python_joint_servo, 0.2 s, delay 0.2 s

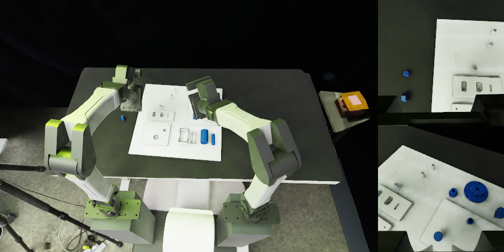R joints 27 95 60 -9 1 1, 378 -58 89, 65 32 -69, 44 -90 0, 27. L joints -9 92 69 -34 -5 -7, 371 203 106, 54 0 -84, 0 -100 0, 31. Camera -172 -42 878, 52 3 -85, 3 -100 -1
right.servo_j([0.471, 1.651, 1.051, -0.156, 0.014, 0.011])
right.gripper.move(0.027)
left.servo_j([-0.151, 1.613, 1.204, -0.595, -0.084, -0.124])
left.gripper.move(0.031)

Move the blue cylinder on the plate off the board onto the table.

right.servo_j([0.479, 1.675, 1.043, -0.152, 0.001, -0.001])
left.servo_j([-0.165, 1.572, 1.186, -0.610, -0.097, -0.143])
left.gripper.move(0.030)
